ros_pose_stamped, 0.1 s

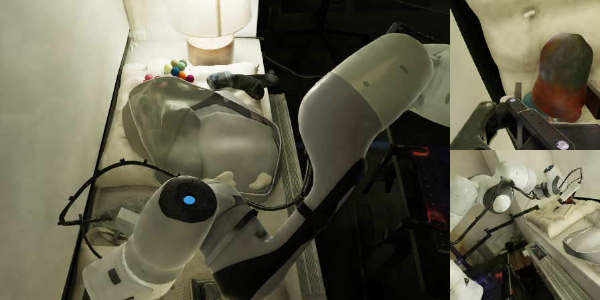R 790 405 85, 40 28 -87, -92 9 -39, 68. Camera 582 513 744, 8 -62 -78, -99 -13 0
pose: {position: {x: 0.7904, y: 0.4050, z: 0.0853}, orientation: {x: -0.675, y: 0.693, z: -0.039, w: 0.249}}
gripper: {position: 0.0682}

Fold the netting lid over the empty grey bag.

pose: {position: {x: 0.7833, y: 0.3997, z: 0.0971}, orientation: {x: -0.675, y: 0.694, z: -0.038, w: 0.248}}
gripper: {position: 0.0684}
